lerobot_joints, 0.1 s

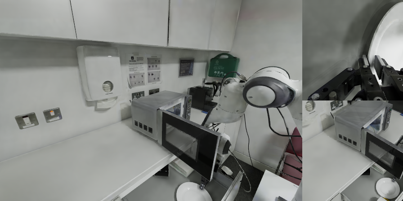R joints 22 30 -21 -144 84 128 -80, 363 102 -177, -4 64 -77, -4 77 64, 16. Camera 136 648 534, 75 -59 -31, -62 -78 -1
{"j1.pos": 22.3, "j2.pos": 30.2, "j3.pos": -21.4, "j4.pos": -144.0, "j5.pos": 84.2, "j6.pos": 128.2, "j7.pos": -80.4, "grip.pos": 18}

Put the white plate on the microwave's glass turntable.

{"j1.pos": 22.0, "j2.pos": 30.2, "j3.pos": -21.5, "j4.pos": -144.0, "j5.pos": 83.9, "j6.pos": 127.0, "j7.pos": -80.3, "grip.pos": 0}
